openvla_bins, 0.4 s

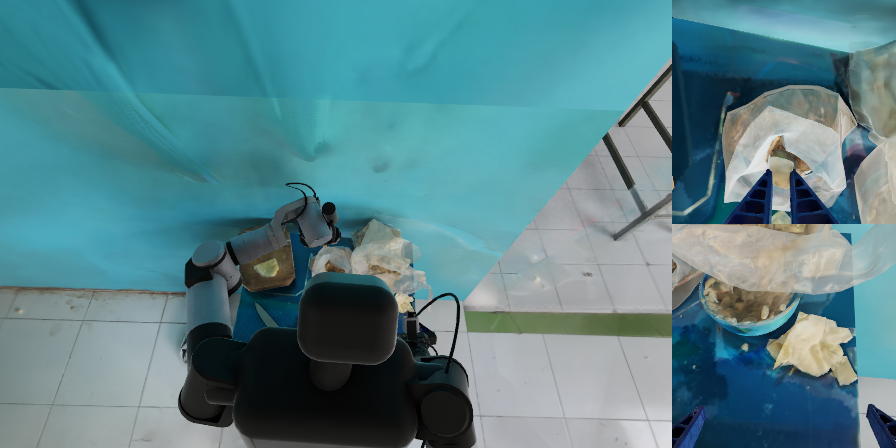R 201 311 1211, -9 -40 91, 100 -6 8, 103. L -38 63 1271, 9 21 97, 99 -16 -6, 13. Camera 1277, 3 -53 -85

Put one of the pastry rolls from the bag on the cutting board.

128 128 128 128 128 128 255 50 112 145 124 114 130 25
